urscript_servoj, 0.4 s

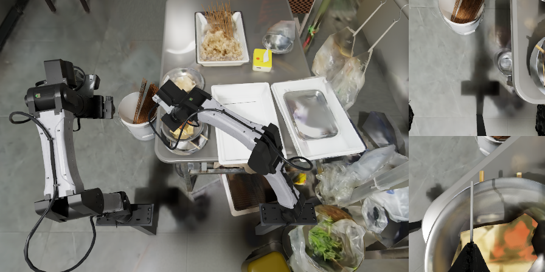R joints 55 127 127 -61 2 4, 314 132 171, 30 37 -88, 77 -64 -1, 1. L joints 11 76 99 -85 7 10, 273 348 307, 47 -2 -88, -1 -100 2, 94. Camera -164 10 952, 47 0 -88, 0 -100 0
servoj([0.9573, 2.2195, 2.2194, -1.0664, 0.0327, 0.0745]) # right
rq_move(252) # right
servoj([0.1987, 1.3343, 1.7313, -1.4786, 0.1171, 0.1686]) # left
rq_move(0) # left

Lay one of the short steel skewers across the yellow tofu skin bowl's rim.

servoj([0.9591, 2.2777, 2.2266, -1.0610, 0.0357, 0.0748]) # right
rq_move(255) # right
